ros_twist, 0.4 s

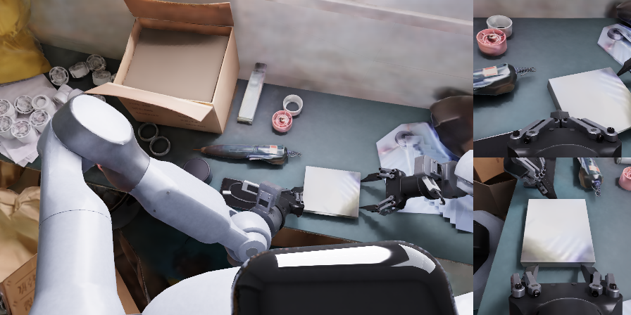R 319 -298 65, 17 52 -84, 97 -24 5, 69. L 351 -151 50, 51 -56 -65, -55 -80 26, 0. Camera 57 41 989, 39 -3 -92, -8 -100 0

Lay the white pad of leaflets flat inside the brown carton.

right_twist: {linear: {x: 0.000, y: 0.003, z: -0.001}, angular: {x: 0.01, y: 0.00, z: 0.01}}
right_gripper: {position: 0.081}
left_twist: {linear: {x: -0.001, y: -0.002, z: 0.000}, angular: {x: 0.00, y: 0.00, z: 0.00}}
left_gripper: {position: 0.000}
